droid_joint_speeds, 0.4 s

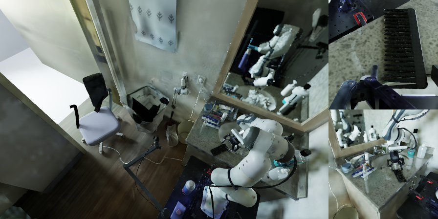R joints -7 17 4 -131 21 107 17, 356 75 7, -58 40 -71, 57 82 -1, 80. Camera -342 254 1229, 51 31 -80, 52 -86 0

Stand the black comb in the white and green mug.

[0.00, -0.01, 0.00, 0.00, 0.00, -0.01, 0.01, 0.70]
